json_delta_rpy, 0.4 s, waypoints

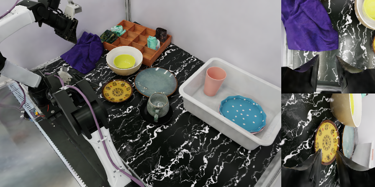R 194 164 85, 85 35 -40, 50 -25 83, 27. L 257 387 201, 66 7 -75, 10 -99 0, 30. Camera -109 -472 823, 45 48 -76, 73 -68 0

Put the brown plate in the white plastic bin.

{"right": {"position": {"x": -2.6, "y": 1.3, "z": -35.8}, "rotation": {"roll": -0.6, "pitch": 3.7, "yaw": 2.6}, "grip": 0.31}, "left": {"position": {"x": 0.1, "y": 0.0, "z": 0.1}, "grip": 0.35}}
